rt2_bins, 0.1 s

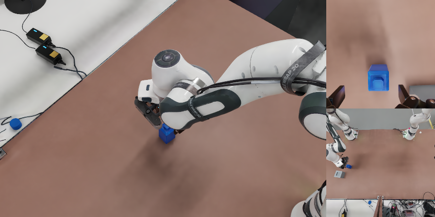R 556 59 120, 0 0 -100, 98 -18 0, 86. Camera 175 534 1227, 33 -39 -86, -76 -64 0

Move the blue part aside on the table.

0 129 127 119 128 128 128 45
